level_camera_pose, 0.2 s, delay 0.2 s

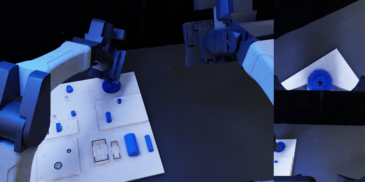R 167 497 496, -15 68 72, 98 0 20, 74. L -91 673 584, 19 80 56, 95 0 -32, 50. Camera 725, 0 78 62, 100 0 0
R542624374485568572598500520074 L477668396519580556595500468050

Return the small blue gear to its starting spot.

R542624374485568572598501520074 L461662394512579560598500480050
